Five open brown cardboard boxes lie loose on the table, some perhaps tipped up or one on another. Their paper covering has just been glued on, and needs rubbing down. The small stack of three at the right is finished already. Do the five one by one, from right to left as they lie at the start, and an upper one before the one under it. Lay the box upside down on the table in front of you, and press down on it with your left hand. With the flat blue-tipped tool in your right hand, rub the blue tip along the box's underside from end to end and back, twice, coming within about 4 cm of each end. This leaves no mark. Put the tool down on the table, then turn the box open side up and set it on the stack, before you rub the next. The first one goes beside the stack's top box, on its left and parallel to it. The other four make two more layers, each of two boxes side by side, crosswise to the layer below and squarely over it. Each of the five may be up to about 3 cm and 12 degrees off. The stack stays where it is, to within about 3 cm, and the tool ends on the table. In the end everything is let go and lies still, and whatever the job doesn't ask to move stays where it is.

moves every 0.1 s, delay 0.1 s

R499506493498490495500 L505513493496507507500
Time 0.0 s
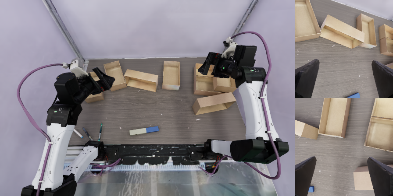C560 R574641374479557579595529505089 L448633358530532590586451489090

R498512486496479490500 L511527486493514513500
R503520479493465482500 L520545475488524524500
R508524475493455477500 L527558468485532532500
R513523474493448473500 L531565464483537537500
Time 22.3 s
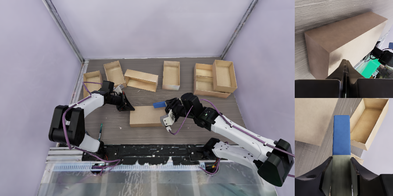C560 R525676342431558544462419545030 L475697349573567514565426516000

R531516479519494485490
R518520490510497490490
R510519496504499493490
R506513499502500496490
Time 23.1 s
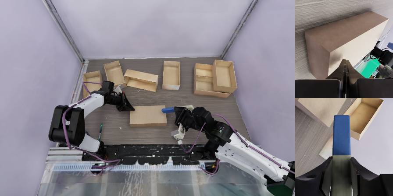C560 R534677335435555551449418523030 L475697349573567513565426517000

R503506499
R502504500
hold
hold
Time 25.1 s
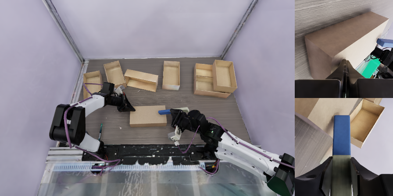C560 R526686336432554550448417519031 L476699349575565514563424514000

R414496504495507496490 L496513500496498504500
R421501501495506493490 L496513499496498504500
R429509497494504490490 L496512499497499504500
R450511495494503490490 L495512499497499505500
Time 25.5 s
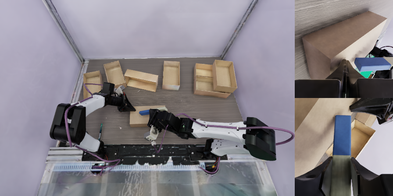C560 R498685337436560548442421521031 L477699349576563514562423515000

R466512495494502491490 L495512499497498505500
R484512495495500493490 L494512499497498506500
R492511494495499495490 L494512499497498506500
R506513492496496497490 L494512499497498506500
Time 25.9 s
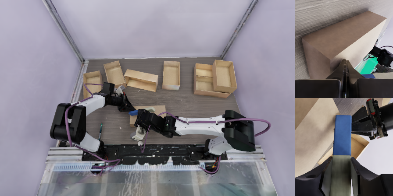C560 R485685337438562548440423522031 L477699349577563513561422515000

R516515491496494499490 L494512499497498506500
R543519489496492500490 L494512499497498506500
R567522487496491500490 L494512499497498506500
R589528485494492497490 L494512499497498506500
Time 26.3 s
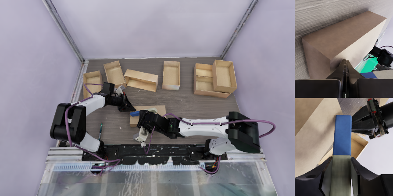C560 R490686335434559546442421519031 L477699349577563513561422515000

R598534483492492493490 L494512499497498506500
R592533484491493494490 L494512499497498506500
R586532485491494495490 L494512499497498506500
R565528487492496496490 L494512499498498506500
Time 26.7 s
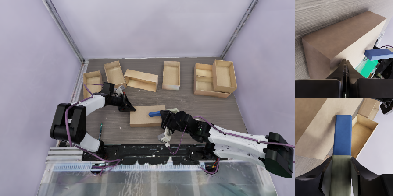C560 R519687335430554546447417518031 L477699349577563513561422515000

R546524489493497496490 L494512499497498506500
R522517492494498497490 L494512499497498506500
R511512496494499498490 L494512499498498506500
R496502503496505500490 L494512499498498506500
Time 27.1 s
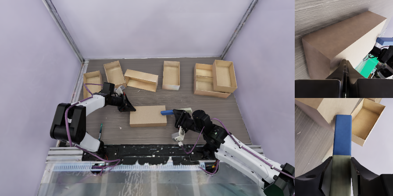C560 R534687336430552550450415518031 L477699349577563513561422515000

R486493510498510502490 L493512499497498506500
R459491509497510501490 L493512499497498506500
R437490508496509500490 L494512499497498506500
R419492505496507497490 L494512499497498506500
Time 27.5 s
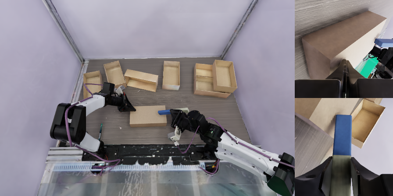C560 R526687336432554550448416519031 L477699349577563513561422515000

R414496503495506495490 L494512499498498506500
R421502501495505493490 L494512499497498506500
R430510497494504490490 L494512499497498506500
R450513495494503490490 L494512499498498506500
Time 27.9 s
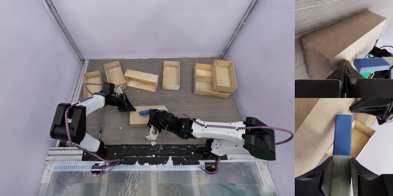C560 R500686337435559548443420521031 L477699349577563513561422515000

R465514494494502491490 L494512499498498506500
R484514494494500493490 L494512499497498506500
R493513493495498494490 L493512499497498506500
R507514492495496496490 L493512499497498506500
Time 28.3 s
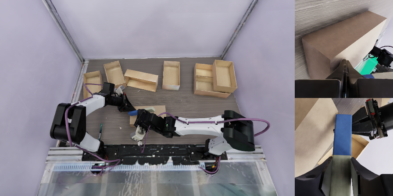C560 R484685337438562548441423522031 L477699349577563513561422515000

R517516490496493498490 L494512499498498506500
R543519488496492499490 L494512499498498506500
R568522486495491499490 L494512499498498506500
R590529485493492496490 L494512499498498506500
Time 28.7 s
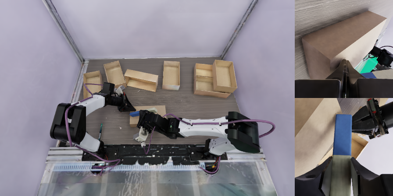C560 R490686335434559546443420519031 L477699349577563513561422515000

R598535484492492493490 L494512499498498506500
R592534484492493494490 L494512499497498506500
R586533484491494495490 L493512499498498506500
R565528487492496495490 L493512499498498506500
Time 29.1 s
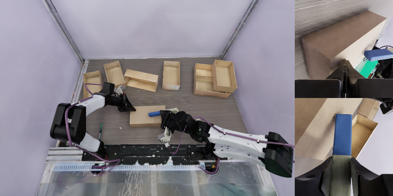C560 R519687335430554546448417517031 L477699349577563513561422515000

R547525489492497496490 L494512499498498506500
R523520489492496496490 L494512499497498506500
R511517490493496497490 L494512499497498506500
R506511491492498496490 L493512498497498506500
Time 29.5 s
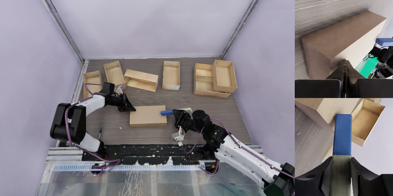C560 R534687335430552549450415518031 L477699349577563513561422515000

R506506492492500496490 L494512498497498506500
R505497492492500496490 L494509497496498506500
R505489492492500496490 L493506496496498506500
R504479494493500497490 L493500496496498506500
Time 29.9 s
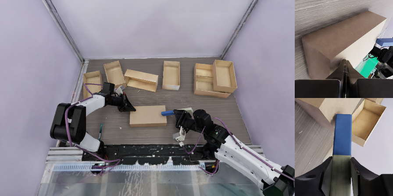C560 R535687335431554548448417519031 L477699349577563513561422515000

R502469496495500499490 L493494496496498506500
R500465499498500501490 L494489497496498506500
R499468499 L494484498498499506500
R499479499 L495483501500499504500
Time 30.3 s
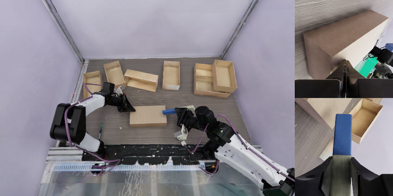C560 R535678334431555547447417520031 L476699348575565512563425518000

R499486499497500501490 L497481504503500503500
R498491499 L499481507505500501500
R498493499 L500481508506500500500
R498492500 L501481509506501499500
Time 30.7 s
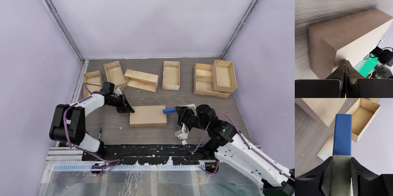C560 R535676334432556547447418521031 L475699346572569510566428522000

R499491501 L501481509506501499500
R499491501 L502481510506501499500
R498492500 L502481510507501499500
R498495499 L502483510507501499500
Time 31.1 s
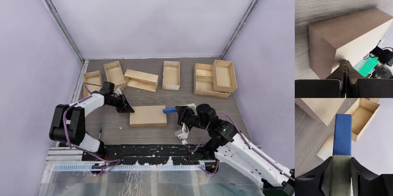C560 R535674334432556547447418521031 L475698347572569510566428522000

R498499499 L501488506505501499500
R499501499 L500495502
hold
L500501499
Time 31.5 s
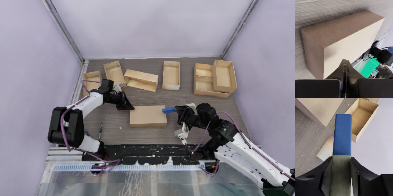C560 R535674334431556546448417522031 L475694349572568513566426517000

hold
hold
hold
R493494502493501507490 L499502497497498500500
R486488504485501514490 L497502494494495500500
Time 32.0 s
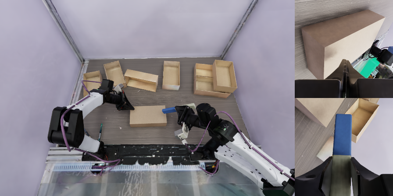C560 R535674334431556545449417523031 L475694349572568513566427517000

R480483516471505522490 L492503491491492501500
R476481527461508528490 L489504489489490501500
R474487537454511531490 L484504486487487502500
R472493540452511533490 L481506483485485502500
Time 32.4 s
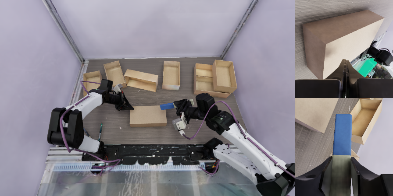C560 R532671341425555537467420550031 L474693348572568514565427522000

R472507539452510533490 L479508480484484502500
R472515540452510533490 L479508480484483502500
R474530539454509532490 L480508480484484502500
R475541541455509530490 L480507481484484502500
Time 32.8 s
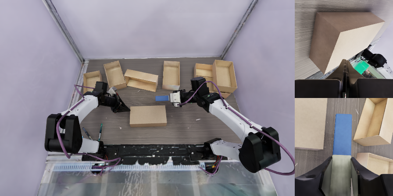C560 R527679356416548524498452588031 L468693346569570517562430537000

R480552532462507525490 L482509483485485502500
R484555526469505521490 L483511484485485501500
R489544514482503515490 L487514488489487501500
R492537505491500510490 L489515494493489501500
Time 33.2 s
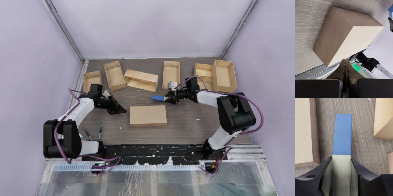C560 R524699366410540517515492599031 L464692344567572519558434548000

R495523499499499505490 L494519496495492501500
R497517495502498502490 L497522498496493500500
R499511492 L500525499497495500500
R499508491 L501528499497496500500
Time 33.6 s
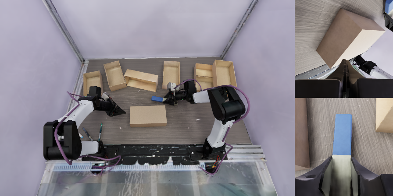C560 R522709369408536517518500598031 L462695343565573520555436554000

R500507489498498500514 L502528499498497500500
R500508486496498500500 L503527497498498500500
R503502482492498500522 L503525496
R506495479489499499510 L504525496497499500500
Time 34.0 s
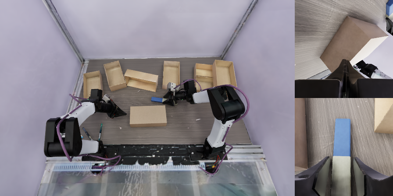C560 R522709370408535517518499598044 L462701343565572522553435555000

R515486473477506497506 L504524495496499500500
R522475472467513495500 L503523493495499500500
R528470469456522495500 L502518492495498500500
R531475466447528493500 L502515492495498500500
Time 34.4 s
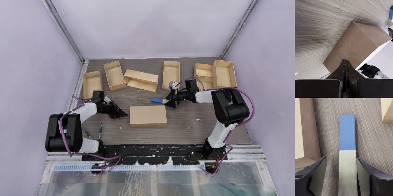C560 R526705365409539516524517596052 L463705343566572521554435554000

R531488461439533492492 L502513492495498500500
R529497458434536491492 L501512492495498500500
R522504457433539491485 L501512491494498501500
R517506457434542491490 L501512491494498501500
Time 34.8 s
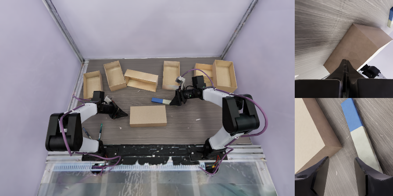C560 R534699359416551519550557565044 L463706344566572522553435554000

R508507461439543491484 L501512491494498501500
R501508465443543492490 L500511492495498500500
R494515466448541492484 L499507495497499500500
R489521464451539492490 L499502499
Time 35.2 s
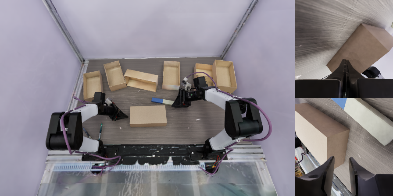C560 R536699352426565519566575504026 L463709341565573519553438558000

R485526467460529493485
R485527473471522493491
R488524481483512495486
R492525484490505495492
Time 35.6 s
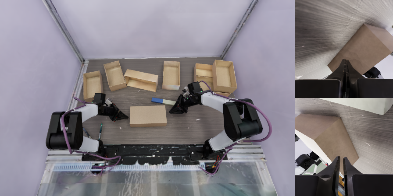C560 R531703345433573512564566460006 L463709341565573519553438558000

R497521486494502496500
R501518488496501496500
R503513488497500496500
R503512489497499496500
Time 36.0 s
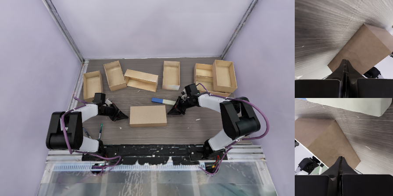C560 R528706344434574511563563455000 L463709341565573519553438558000

R503512488497499496500
R503511488497499497500
R503510488497499497500
R502508491498499498500
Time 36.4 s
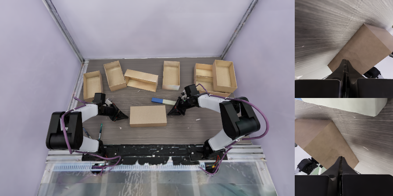C560 R529708343435575510564562454000 L463709341565573519553438558000

R501504496
R500502498
hold
hold
